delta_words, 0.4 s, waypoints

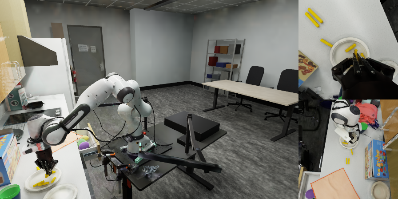R -568 681 781, 1 100 0, 99 -1 -17, 9. Camera 716, 0 30 95, 100 0 0

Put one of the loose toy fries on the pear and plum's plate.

R left 4 down 16 near 3 tipleft 1 close 9
